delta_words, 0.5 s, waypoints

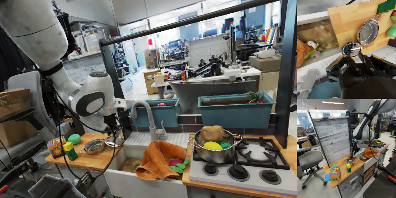R -262 366 642, -19 93 30, -80 -33 50, 41. Camera 537, -6 31 95, 98 20 0

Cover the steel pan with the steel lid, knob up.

R right 2 down 26 away 14 tipright 2 open 1
